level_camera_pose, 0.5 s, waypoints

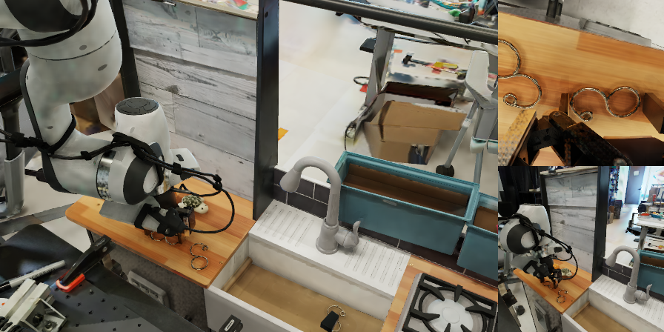R -180 762 668, 1 100 5, -95 -1 30, 76. Camera 882, 0 65 76, 100 0 0
R455691417501600505405499530076

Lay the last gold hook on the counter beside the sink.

R456685417501600505405500530088
